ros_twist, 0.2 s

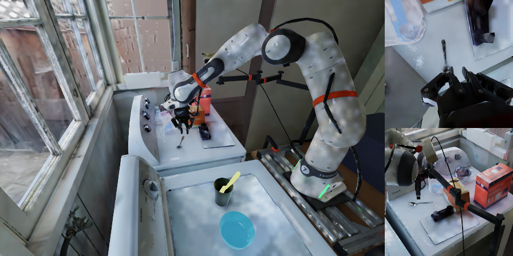R 459 -446 100, -8 11 -99, -87 48 12, 33. Camera 619 348 665, -21 -81 -55, -97 25 0

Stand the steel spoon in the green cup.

twist: {linear: {x: 0.014, y: -0.060, z: -0.033}, angular: {x: 0.01, y: -0.15, z: 0.16}}
gripper: {position: 0.033}
